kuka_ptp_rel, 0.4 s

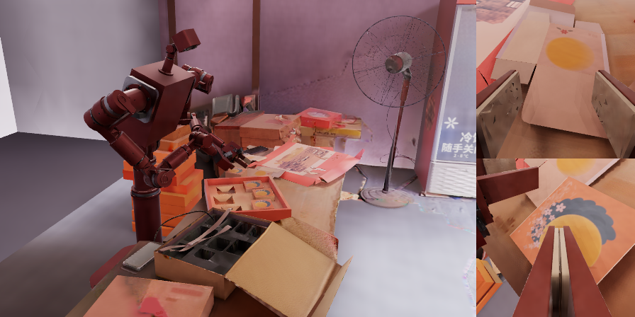R joints 147 -110 -145 -79 16 65 26, 264 193 74, 37 64 -67, 67 -69 -29, 0. L joints 85 66 -36 -113 59 58 -76, 302 315 50, 86 -2 -51, -3 -100 -2, 44. Camera 977 -1679 846, -32 88 -34, 94 34 0

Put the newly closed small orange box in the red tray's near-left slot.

R: PTP_REL {A1 1.11, A2 0.92, A3 -0.19, A4 -0.12, A5 4.08, A6 -0.51, A7 -6.79}
L: PTP_REL {A1 -8.10, A2 2.58, A3 -0.59, A4 -6.39, A5 -19.42, A6 10.70, A7 15.09}
L: GRIP(44.1)
